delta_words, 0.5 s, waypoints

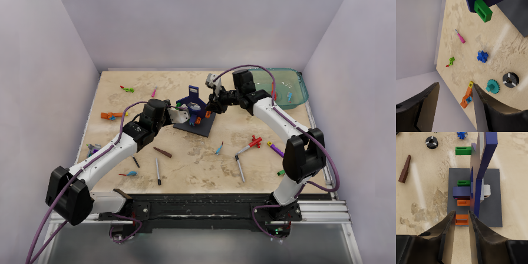R 43 756 542, -83 48 27, 30 -1 95, 20. L -165 747 518, 13 53 84, 25 80 -55, 47. Camera 954, 0 87 48, 100 0 0

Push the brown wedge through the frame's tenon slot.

R left 34 down 12 near 58 tipnear 2 cw 2 open 6 L left 32 up 30 near 11 ccw 1 tipright 9
